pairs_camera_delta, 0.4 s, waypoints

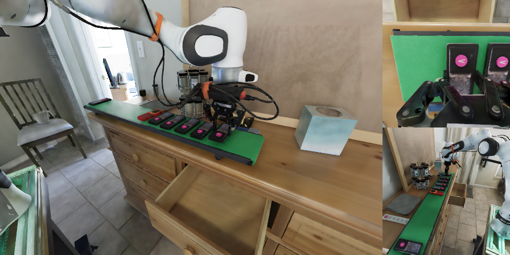R 110 13 535, 3 88 47, -84 -23 49, 53. Camera 335, -4 -88 -47

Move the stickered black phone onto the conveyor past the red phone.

position x=-1 y=+8 z=+5 rotation rx=+0.1 ry=-0.1 rz=+0.0 grip=-40
